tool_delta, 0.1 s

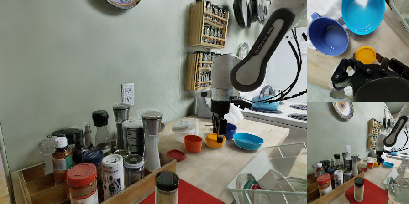R 279 292 671, 0 100 -1, -14 -1 -99, 78. Camera 332, 0 20 98, 100 -1 0

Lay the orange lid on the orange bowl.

R494492505502500500460
